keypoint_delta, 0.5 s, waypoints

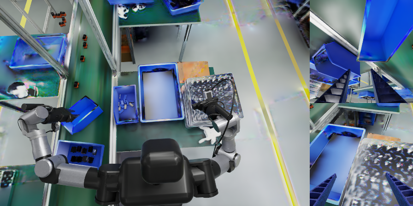R 293 962 388, -27 58 77, 94 1 33, 103. L -526 1008 291, 25 92 29, -81 4 58, 44. Camera 1278, 0 94 34, 100 0 0

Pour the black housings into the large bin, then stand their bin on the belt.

L487535461506516464527487493
